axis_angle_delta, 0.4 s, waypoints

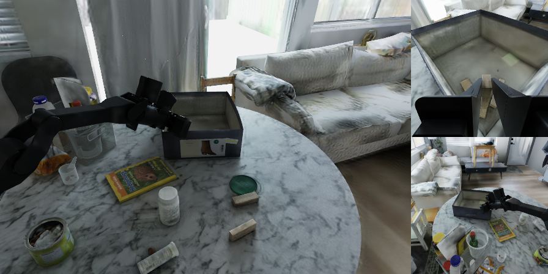R 699 -13 117, 83 -1 -55, -2 -100 -1, 11. Camera 136 -510 565, 69 46 -56, 57 -82 2

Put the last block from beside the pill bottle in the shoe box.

position: -1.0 -0.2 2.1; gripper: 2.5
